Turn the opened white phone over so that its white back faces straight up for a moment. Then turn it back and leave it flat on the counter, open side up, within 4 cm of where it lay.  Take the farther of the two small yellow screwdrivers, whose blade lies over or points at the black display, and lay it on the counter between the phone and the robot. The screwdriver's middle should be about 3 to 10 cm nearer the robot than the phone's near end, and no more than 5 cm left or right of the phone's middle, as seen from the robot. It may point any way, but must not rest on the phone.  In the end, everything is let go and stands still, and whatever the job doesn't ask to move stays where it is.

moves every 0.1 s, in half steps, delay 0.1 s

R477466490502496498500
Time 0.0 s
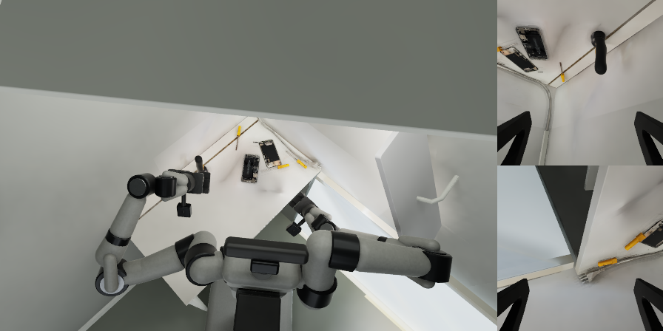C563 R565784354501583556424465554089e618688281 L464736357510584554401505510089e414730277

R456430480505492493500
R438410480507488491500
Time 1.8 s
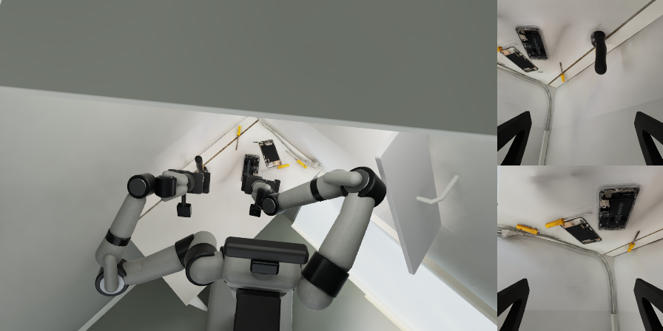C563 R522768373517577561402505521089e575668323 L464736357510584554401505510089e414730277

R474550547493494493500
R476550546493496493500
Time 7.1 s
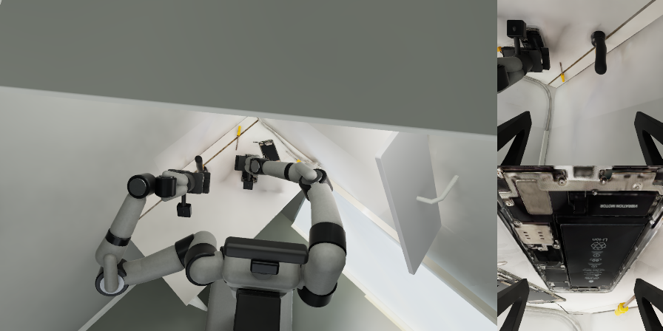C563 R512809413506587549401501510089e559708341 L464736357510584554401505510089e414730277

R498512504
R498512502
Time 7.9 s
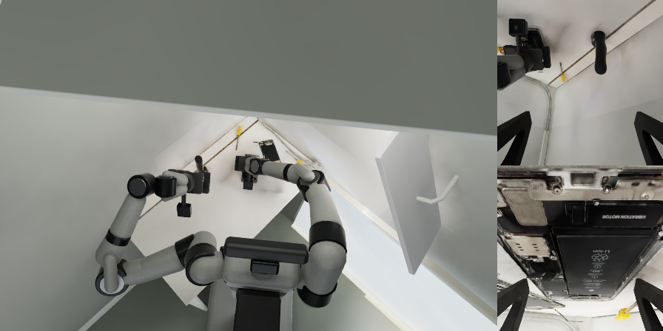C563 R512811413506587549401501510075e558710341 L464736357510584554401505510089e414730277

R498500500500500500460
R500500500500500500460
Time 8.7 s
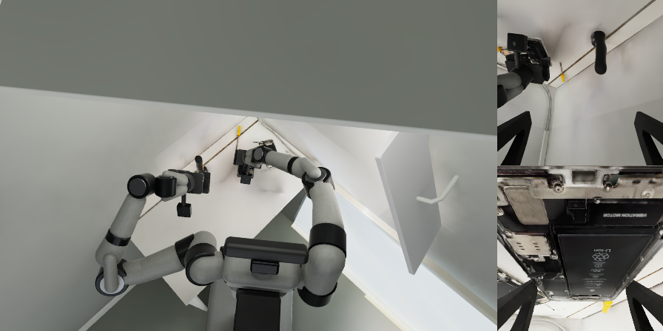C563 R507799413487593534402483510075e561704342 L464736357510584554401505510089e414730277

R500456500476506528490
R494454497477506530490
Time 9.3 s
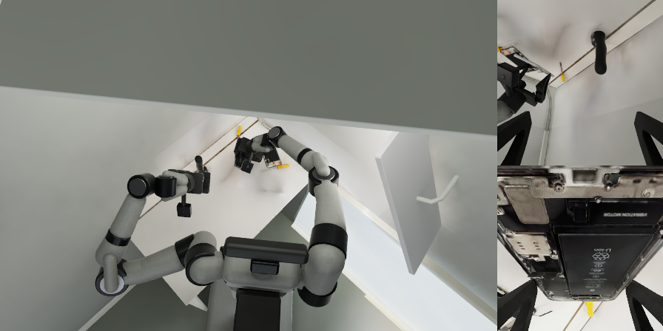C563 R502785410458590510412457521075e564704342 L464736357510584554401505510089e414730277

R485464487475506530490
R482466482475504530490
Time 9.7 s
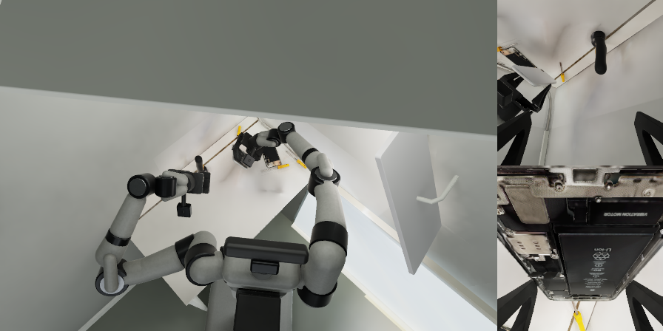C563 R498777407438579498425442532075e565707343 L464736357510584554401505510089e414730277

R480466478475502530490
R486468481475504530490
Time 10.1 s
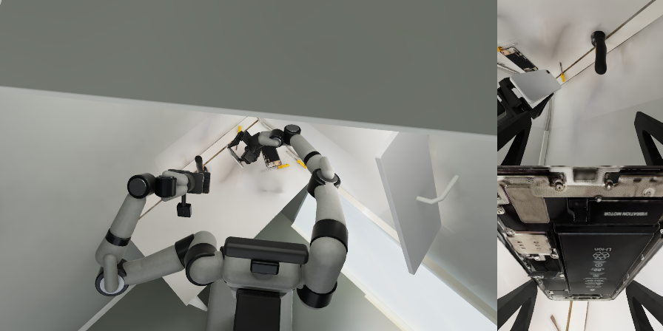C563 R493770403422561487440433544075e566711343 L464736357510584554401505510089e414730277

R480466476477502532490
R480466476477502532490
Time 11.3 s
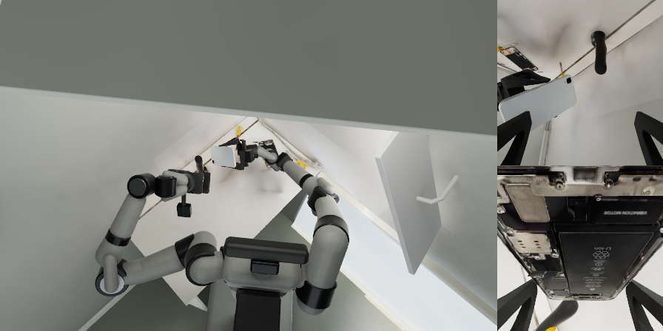C563 R481752391403487479491439579075e570734338 L464736357510584554401505510089e414730277

R488472483479500536490
R488474483479498536490
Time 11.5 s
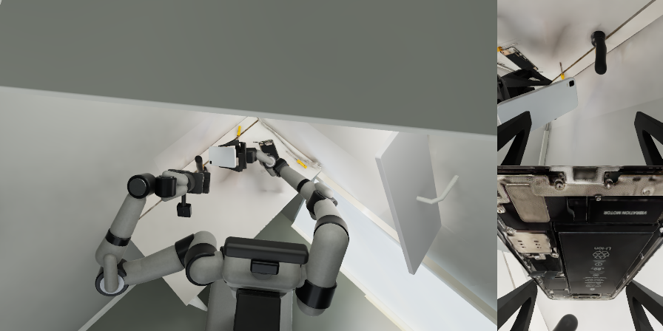C563 R481750389405474481499445583075e569738336 L464736357510584554401505510089e414730277

R488474483479498536490
R491474485479500536490
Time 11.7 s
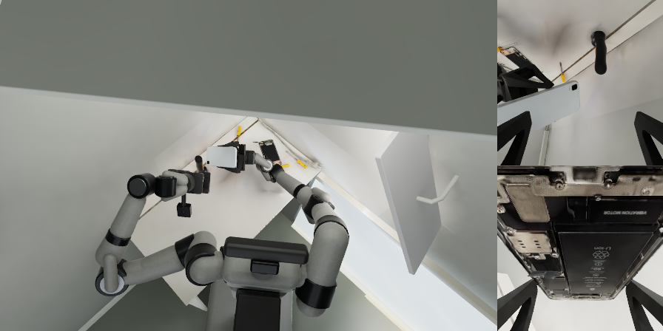C563 R480748388409461484505452587075e568743334 L464736357510584554401505510089e414730277

R493476487479500536490
R497476490479498536490
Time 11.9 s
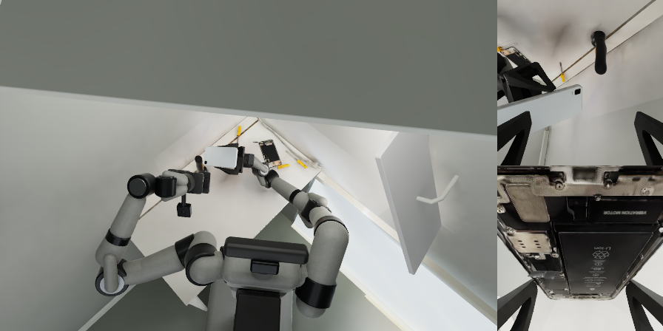C563 R479746387415449488511460591075e566747331 L464736357510584554401505510089e414730277

R499478490479498536490
R499480492479498534490
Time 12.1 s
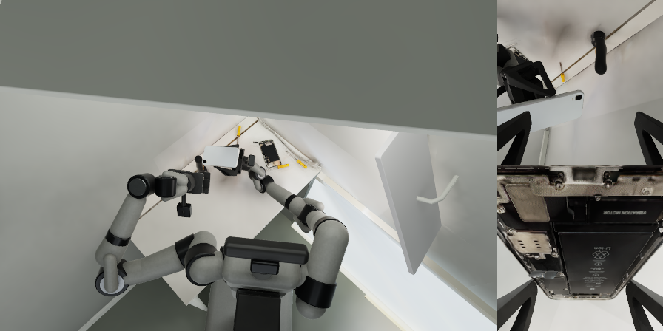C563 R479745387422438492516468594075e564752329 L464736357510584554401505510089e414730277

R502482496479498534490
R504482500479498536490
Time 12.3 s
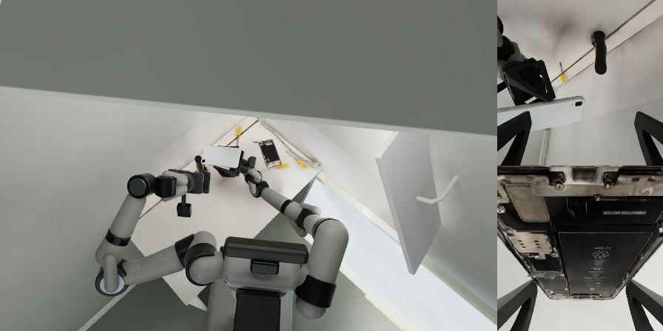C563 R480743386429429497519478596075e561756326 L464736357510584554401505510089e414730277

R506482499479498536490
R508484501479498534490
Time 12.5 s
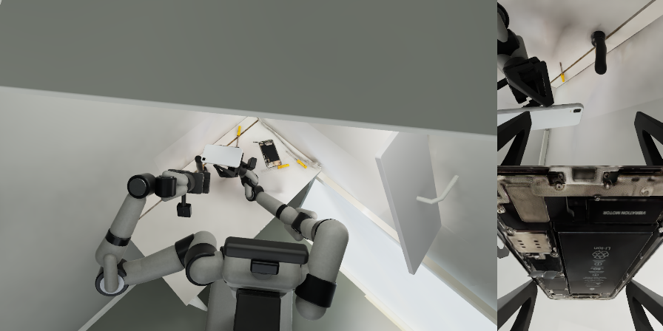C563 R481742387439421503521488597075e558759323 L464736357510584554401505510089e414730277

R510486503481498532490
R508490503488498521490
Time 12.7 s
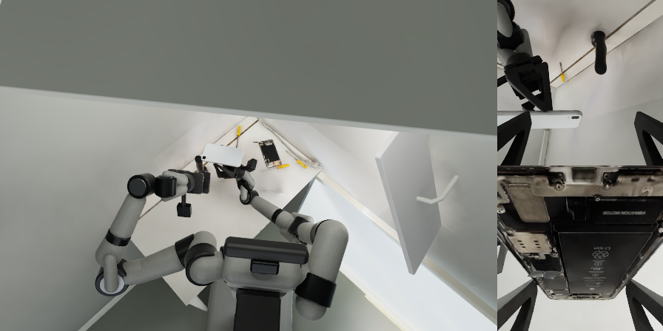C563 R482742388448415509522497598075e556762321 L464736357510584554401505510089e414730277

R502492498497498510490
R500494498
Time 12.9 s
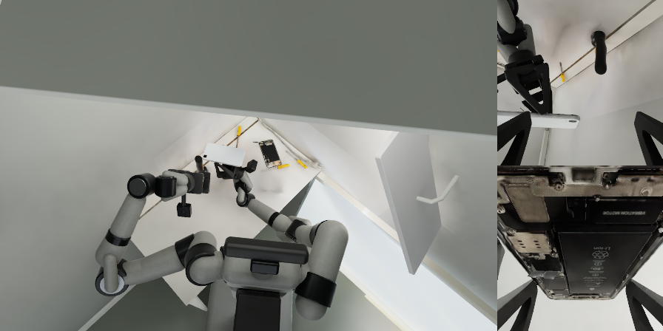C563 R482742387451414512522501598075e554763319 L464736357510584554401505510089e414730277

R500492500
R500494500
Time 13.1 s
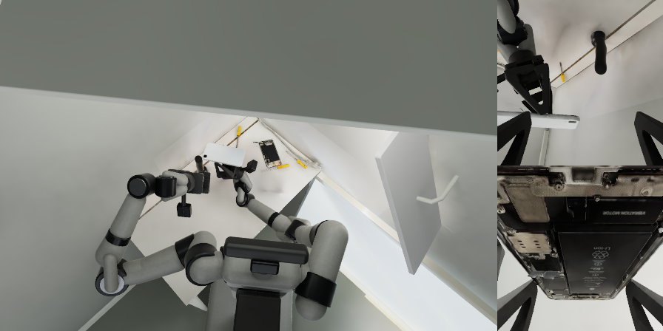C563 R482741387451413511522500598075e554763319 L464736357510584554401505510089e414730277

hold
hold
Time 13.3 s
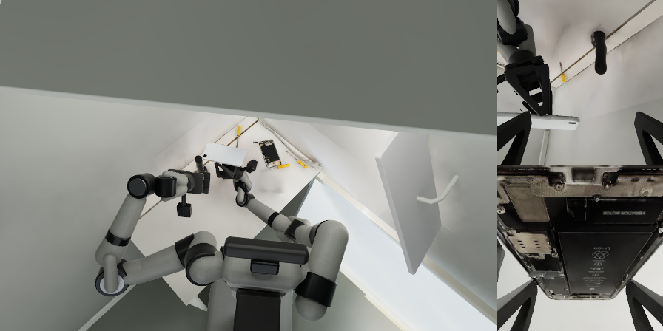C563 R482741387451413511522500598075e554763319 L464736357510584554401505510089e414730277

hold
R494502497509498487490
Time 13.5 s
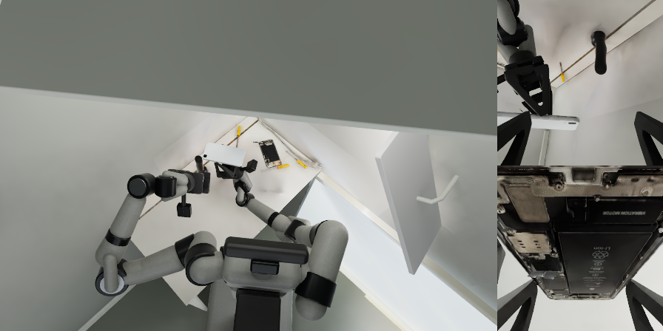C563 R482741387451413511521500598075e554763319 L464736357510584554401505510089e414730277

R487506493518500472490
R487508493523500464490
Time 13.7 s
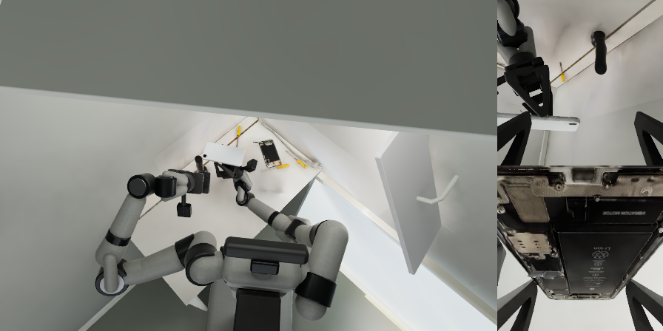C563 R481740387446416505520493598075e556761321 L464736357510584554401505510089e414730277

R492516497523502464490
R496520498523502464490
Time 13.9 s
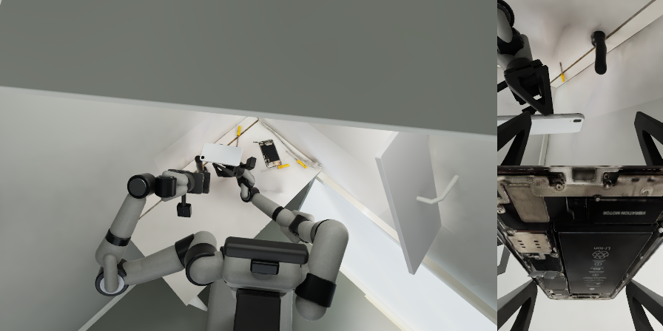C563 R479741386436423498518483597075e559758324 L464736357510584554401505510089e414730277

R496518500523502464490
R500516504523502464490
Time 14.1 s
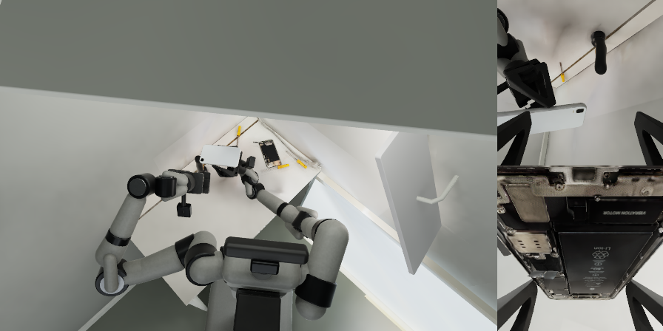C563 R478742386427432493516473595075e561755327 L464736357510584554401505510089e414730277

R503518506523502466490
R507520509523502466490
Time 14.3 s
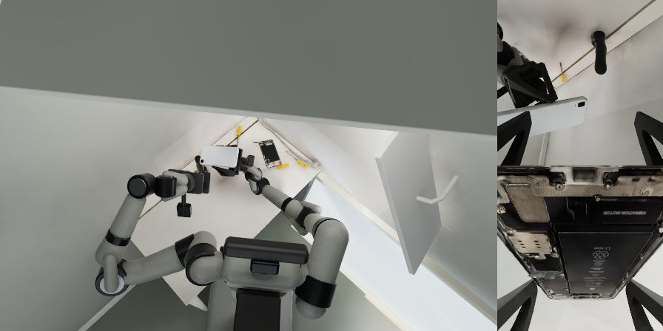C563 R478743386419442488512464593075e564751330 L464736357510584554401505510089e414730277

R509522509523502466490
R511520513523502466490
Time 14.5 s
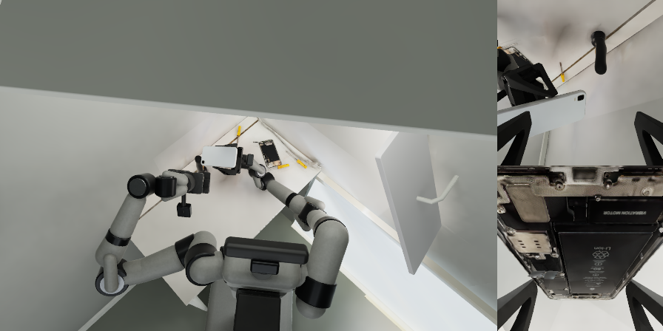C563 R478745386413453483507456589075e566747332 L464736357510584554401505510089e414730277

R513522515523502466490
R516524517523502464490
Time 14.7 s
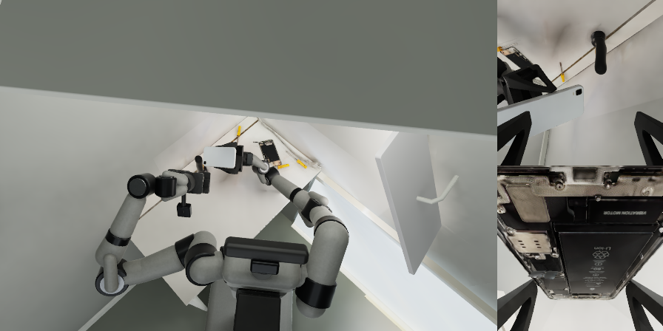C563 R479747387408465480501448585075e568742334 L464736357510584554401505510089e414730277

R516524519523502464490
R518524522523502466490
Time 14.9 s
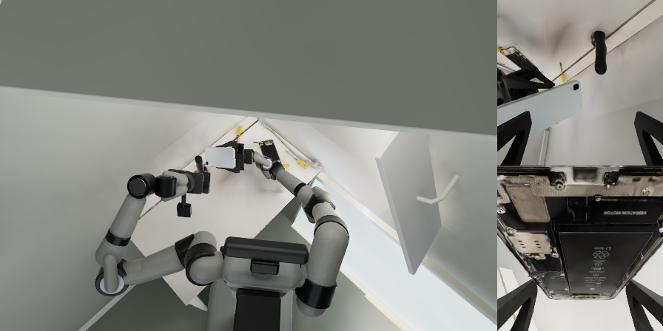C563 R479749388405479477494441581075e570738336 L464736357510584554401505510089e414730277

R520526524523502466490
R522528524521502466490
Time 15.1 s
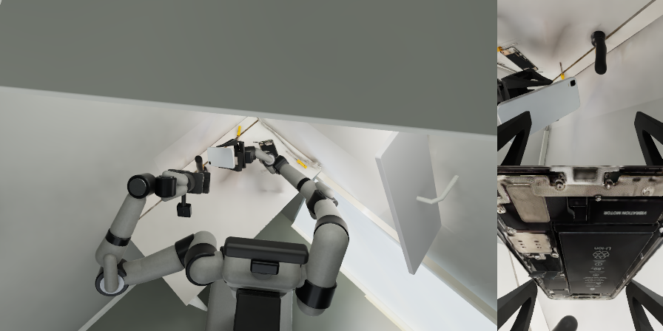C563 R480752390403492476487436575075e571734338 L464736357510584554401505510089e414730277

R526528526523502466490
R527528528523502466490
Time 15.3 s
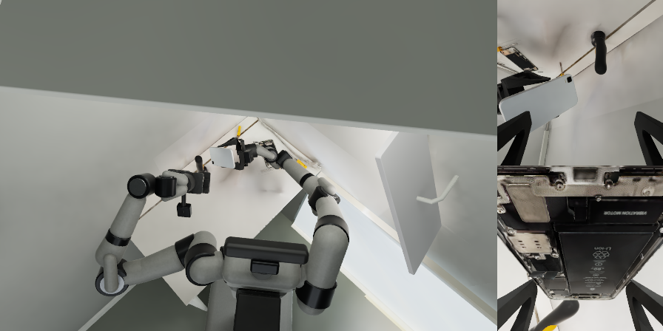C563 R482755392403505475478432570075e571730339 L464736357510584554401505510089e414730277

R527528528523502466490
R529528528523500466490
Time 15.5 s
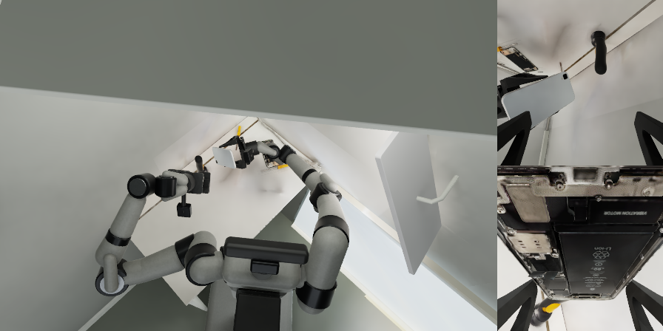C563 R484758394405519476470430564075e571726340 L464736357510584554401505510089e414730277

R531530529523500466490
R531532531521502466490e503474506
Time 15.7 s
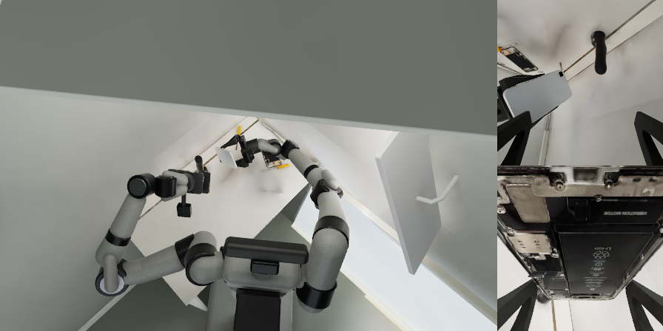C563 R487762396408533477460429558075e571722341 L464736357510584554401505510089e414730277

R527526530523502470490e502474504
R527524530523500470490
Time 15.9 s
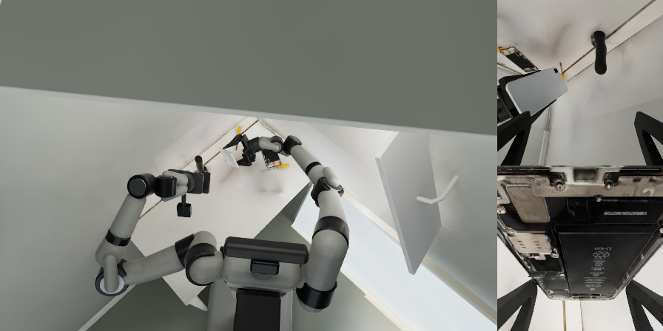C563 R489766399413545481452430553075e571720342 L464736357510584554401505510089e414730277

R531526529523500468490
R531530529523500468490
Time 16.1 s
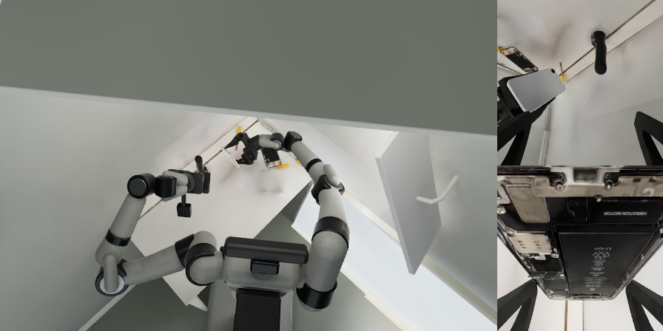C563 R492768401419556484444432547075e571717342 L464736357510584554401505510089e414730277

R531532527525498468490
R529532528525498468490
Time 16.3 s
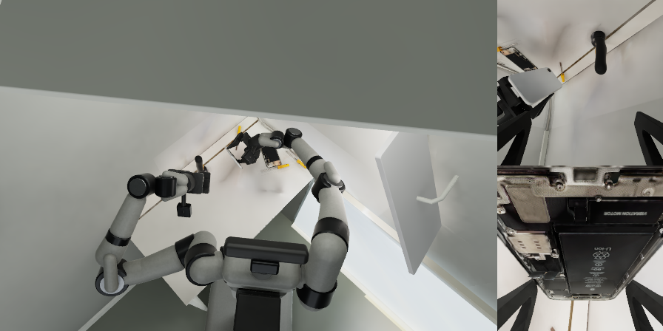C563 R495772403427567488435436541075e570714342 L464736357510584554401505510089e414730277

R524530526523498470490
R524532524523498470490
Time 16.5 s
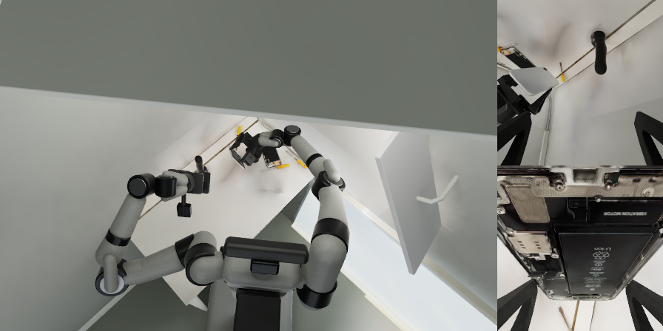C563 R498777406435576494428441536075e570712342 L464736357510584554401505510089e414730277

R522532522525498470490
R520530520525496470490
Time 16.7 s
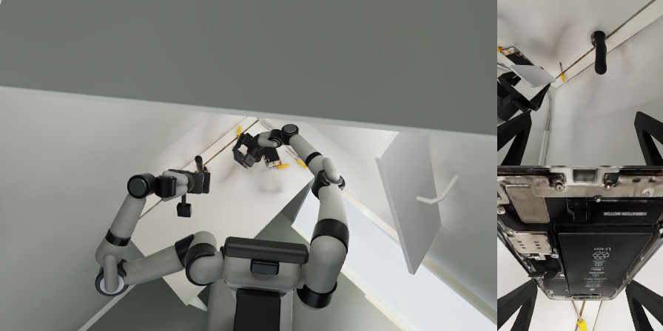C563 R500781408445583500421447531075e569710342 L464736357510584554401505510089e414730277

R526530522526498472490
R528532524525498470490e508494497
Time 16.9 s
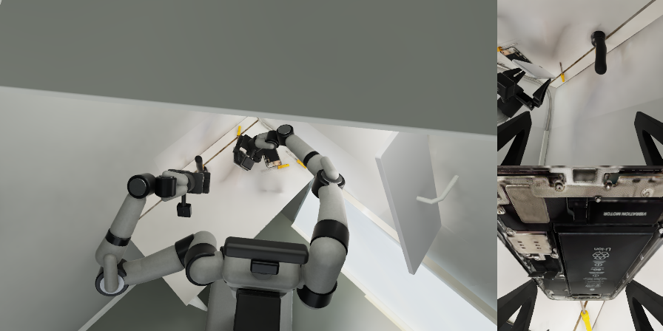C563 R502785410454589507415454526075e569709342 L464736357510584554401505510089e414730277

R524534516525496470490
R528538516525498470490
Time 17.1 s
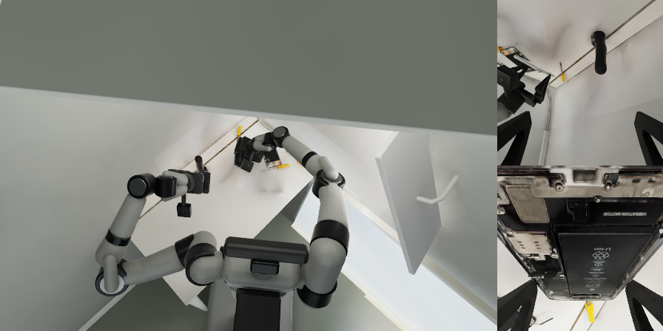C563 R503788412463592515411460521075e569709342 L464736357510584554401505510089e414730277

R533544513525498468490
R530540515525498468490
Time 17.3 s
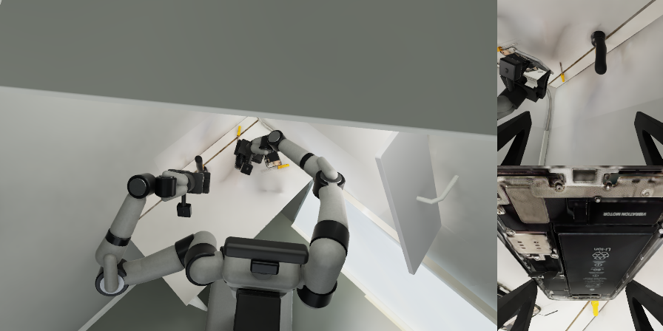C563 R506793412473594522406469517075e569709342 L464736357510584554401505510089e414730277

R525536514525498468490
R519540508525496470490
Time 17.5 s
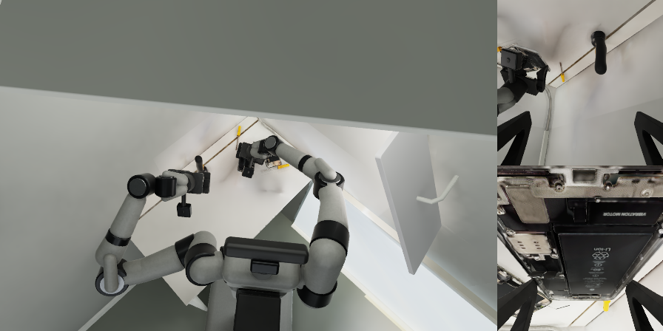C563 R510798414485594531403479515075e569709341 L464736357510584554401505510089e414730277

R510540503524496472490
R506526501516498482490
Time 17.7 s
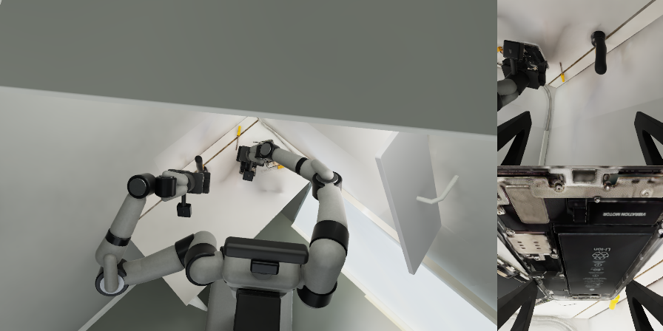C563 R511801415494592539401488512075e568710341 L464736357510584554401505510089e414730277

R504524496511498487490
R508526495509498489490
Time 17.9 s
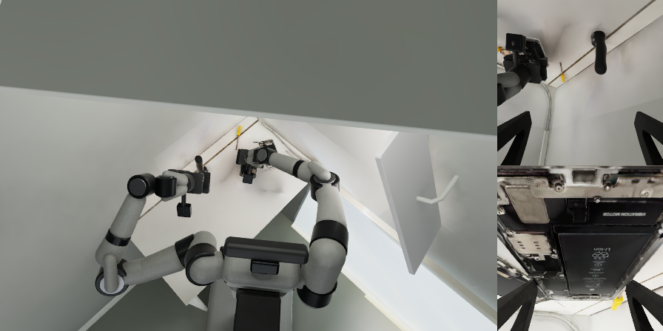C563 R511804414497591542401492512075e567711341 L464736357510584554401505510089e414730277

R506524495507498489490
R504520496507498491490
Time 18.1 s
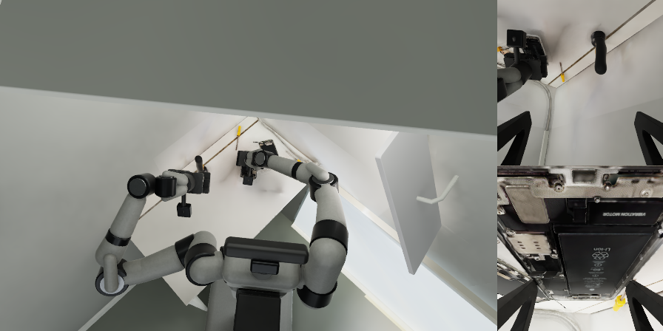C563 R512806414501589545401495511075e566712341 L464736357510584554401505510089e414730277

R504518498507498491490
R508516499505500493490
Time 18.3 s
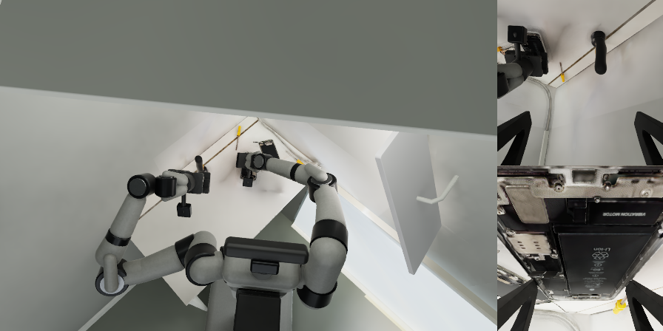C563 R512808414503588547401497510075e565713341 L464736357510584554401505510089e414730277

R506514499505500493490
R506514501504500496490
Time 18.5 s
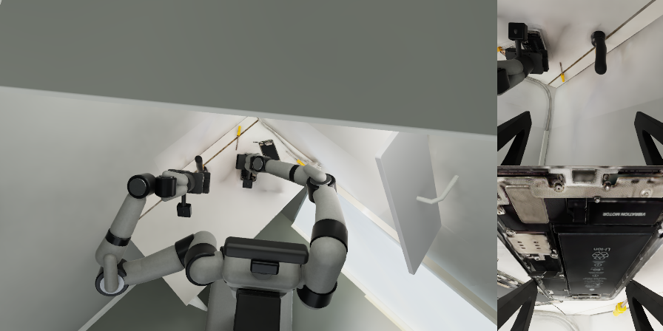C563 R511809414504588548401499510075e565714341 L464736357510584554401505510089e414730277

R504514502
R504510502502500498516
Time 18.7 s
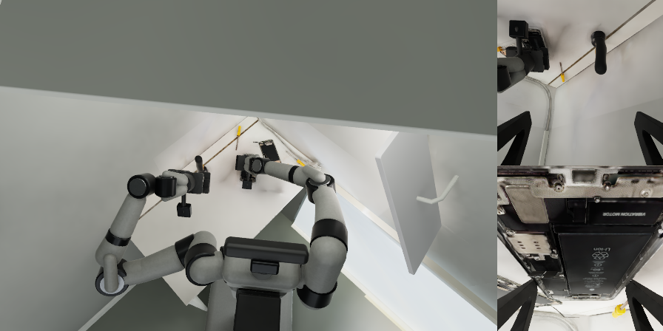C563 R511810413504588548401499510075e565715341 L464736357510584554401505510089e414730277

R508504503502500498516
R506502503502498498514
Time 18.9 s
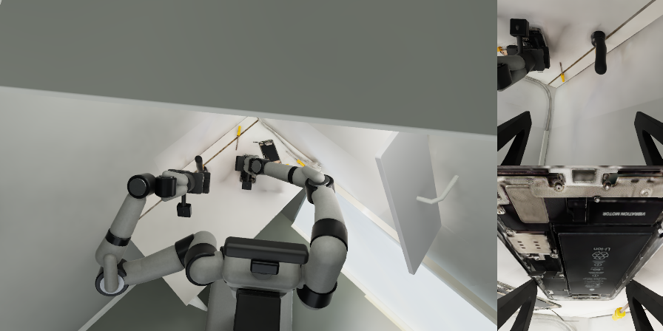C563 R511811413504587548401499510087e564715341 L464736357510584554401505510089e414730277

R506502501
R506502501
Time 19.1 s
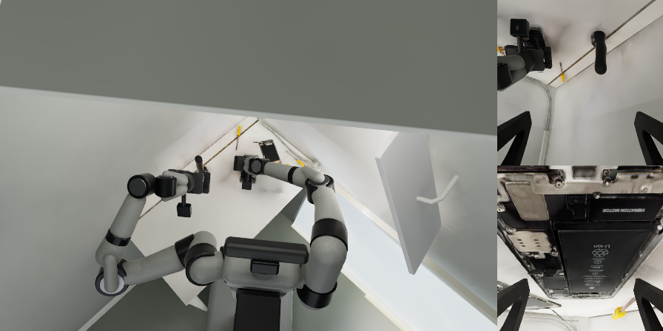C563 R511811413504587549401499510089e564715341 L464736357510584554401505510089e414730277

R508504501
R506502501
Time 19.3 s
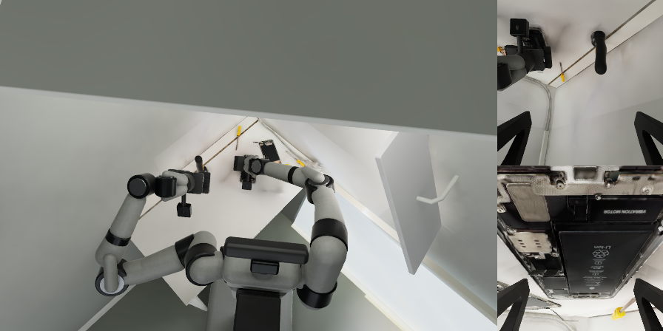C563 R511811413504587549400500510089e564715341 L464736357510584554401505510089e414730277

R506502501
R504502500
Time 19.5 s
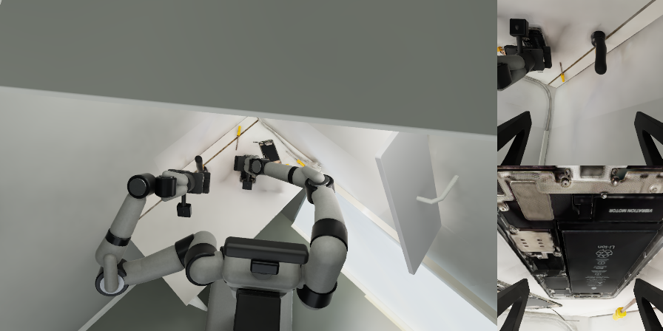C563 R511811413505587549400500510089e564715341 L464736357510584554401505510089e414730277

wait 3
R514464505494490497500
R531430509489478491500
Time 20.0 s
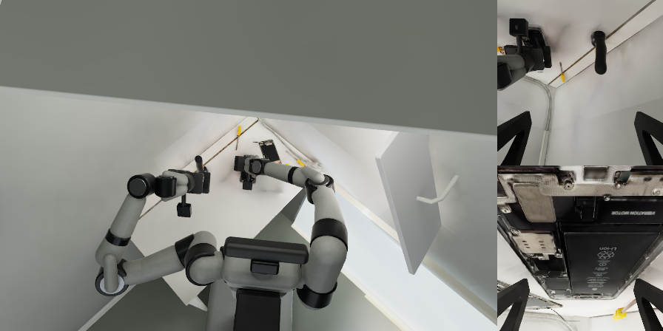C563 R512811412505588547400502506089e565713341 L464736357510584554401505510089e414730277

R554420525489474487500
R559434527489474485500
